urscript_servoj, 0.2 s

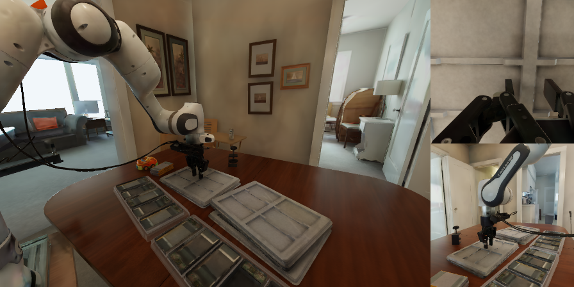R joints 13 35 0 -107 -2 142 7, 625 141 48, 0 -1 -100, -14 99 -1, 42. Camera 181 -494 438, 64 72 -29, 74 -67 -2
servoj([0.2238, 0.6114, -0.0005, -1.8658, -0.0297, 2.4811, 0.1210])
rq_move(134)

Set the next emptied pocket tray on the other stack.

servoj([0.2178, 0.6720, 0.0069, -1.8109, -0.0223, 2.4885, 0.1159])
rq_move(135)
